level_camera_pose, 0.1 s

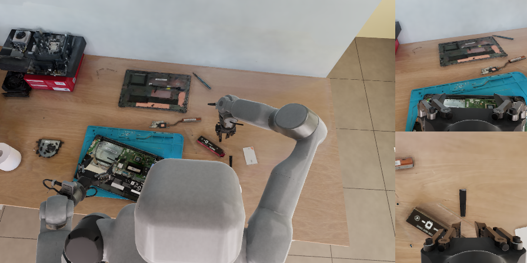R 135 1286 535, -2 100 0, 100 2 -3, 26. L -370 1121 359, 23 57 79, 95 3 -30, 89. Camera 1344, 1 92 40, 100 -1 0
R534822384498600500600502497026 L407780340523557579595503470089

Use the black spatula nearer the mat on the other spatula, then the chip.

R531823384500600500600500494026
